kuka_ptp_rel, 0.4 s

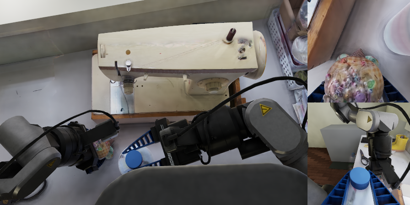R joints -14 -37 29 -109 75 -68 9, 194 49 223, -27 93 -26, 96 28 1, 37. L joints -6 45 -33 -118 -137 -69 -67, 252 159 29, 15 -31 -94, -90 -43 0, 76. Camera 136 4 900, 26 -1 -97, -4 -100 0

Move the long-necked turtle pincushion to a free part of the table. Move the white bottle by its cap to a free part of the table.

R: PTP_REL {A1 -1.07, A2 -0.87, A3 -1.01, A4 -4.53, A5 0.33, A6 0.63, A7 5.53}
R: GRIP(0.0)
L: PTP_REL {A1 -0.26, A2 2.36, A3 2.19, A4 -4.60, A5 2.36, A6 -3.28, A7 -1.98}
L: GRIP(50.4)
